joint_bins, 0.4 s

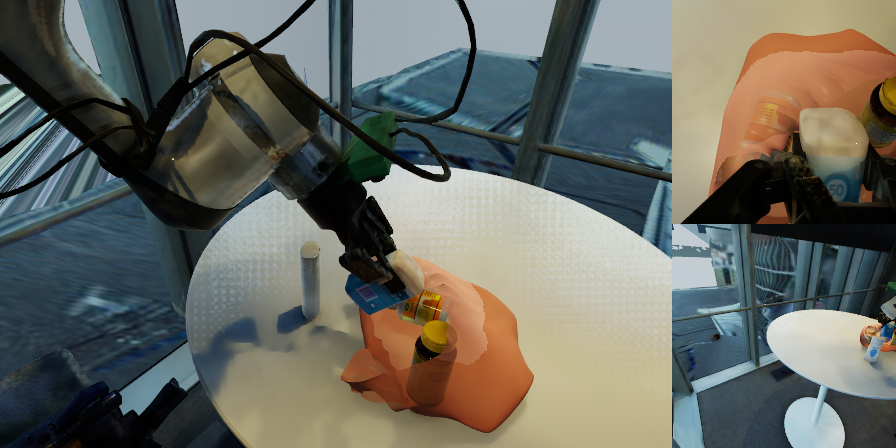R joints -6 3 -6 -140 -74 151 -66, 533 -159 131, 32 -54 -78, -87 -49 -2, 39. Camera 154 -377 483, 64 55 -54, 66 -75 1

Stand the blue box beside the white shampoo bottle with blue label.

129 129 128 128 127 128 130 1
